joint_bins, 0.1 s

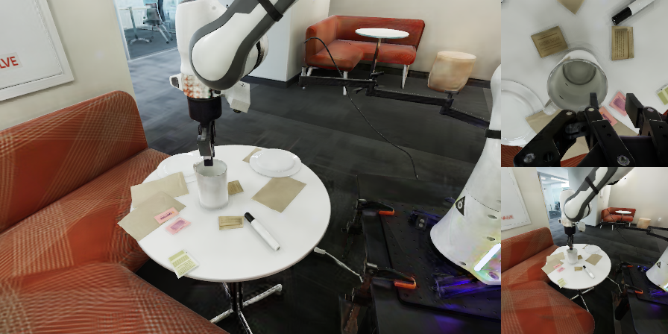R joints 2 22 -9 -115 5 138 -23, 600 -69 183, 0 0 -100, -22 98 0, 34. Camera 375 496 566, 17 -81 -57, -98 -21 1

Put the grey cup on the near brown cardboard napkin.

128 129 128 128 128 129 128 102
